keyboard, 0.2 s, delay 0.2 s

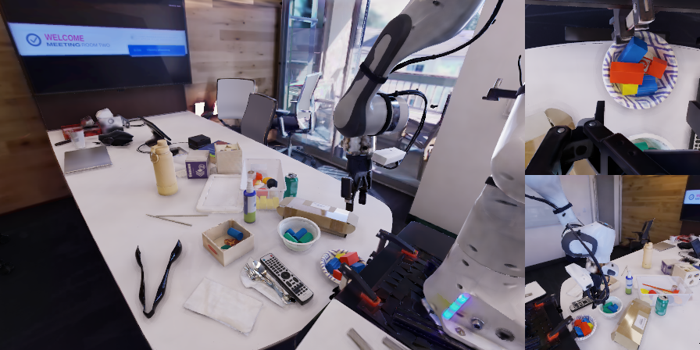R 293 433 643, 5 97 -25, -73 -13 -67, 76. Camera 657, 1 46 89, 100 -2 0

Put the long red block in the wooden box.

> d2 f15 s2 k1
